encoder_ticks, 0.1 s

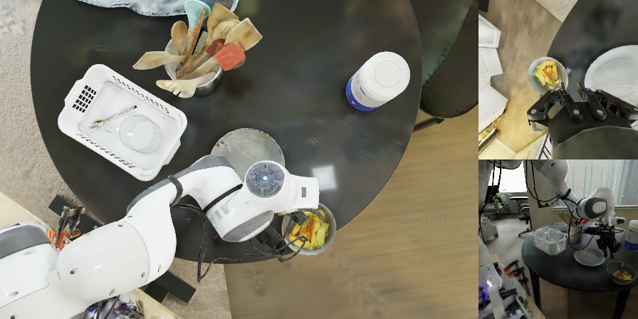R joints -19 26 -12 -111 -13 143 -9, 541 -362 110, -4 -26 -97, 15 95 -26, 36. Camera 506 -248 1385, 5 4 -100, 57 -82 0
1832,2347,1911,781,1902,3672,1943,36

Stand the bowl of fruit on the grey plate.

1820,2410,1912,804,1903,3711,1943,36
